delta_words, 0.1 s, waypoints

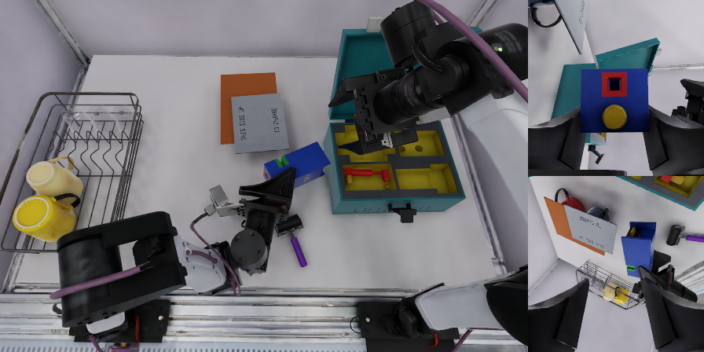R 138 442 309, -17 91 37, 23 40 -89, 69. L 48 576 266, 19 -2 98, 3 -100 -3, 60. Camera 728, 0 90 43, 100 0 0

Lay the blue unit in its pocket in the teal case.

R left 26 down 10 near 15 tipnear 4 ccw 4 tipright 3 open 13 L right 0 tipleft 1 close 20
